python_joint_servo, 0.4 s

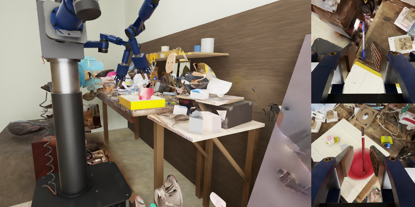R joints 9 65 -96 64 51 63, 445 19 204, 49 41 -77, 64 -77 -1, 29. L joints 3 54 -88 84 -96 -1, 328 310 129, -18 36 -92, 90 44 -1, 28. Camera -75 -1147 261, 44 88 -18, 89 -45 0
right.servo_j([0.154, 1.136, -1.677, 1.113, 0.891, 1.095])
right.gripper.move(0.029)
left.servo_j([0.045, 0.943, -1.531, 1.468, -1.679, -0.013])
left.gripper.move(0.028)

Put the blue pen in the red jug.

right.servo_j([0.212, 1.111, -1.692, 1.179, 0.908, 1.070])
right.gripper.move(0.030)
left.gripper.move(0.030)
